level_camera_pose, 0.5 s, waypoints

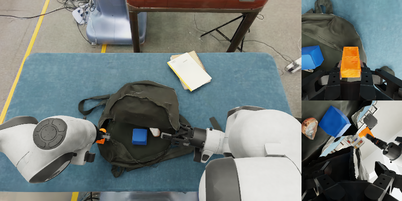R 51 719 181, -96 8 26, -23 -72 -65, 85. L -207 711 161, 4 98 21, -98 0 18, 29. Camera 861, -1 92 39, 100 1 0
R513680295404508526477428435085 L448678290504598521402500518029

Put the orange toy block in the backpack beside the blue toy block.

R513680295404508527476428435085 L467681288504597523402500518000
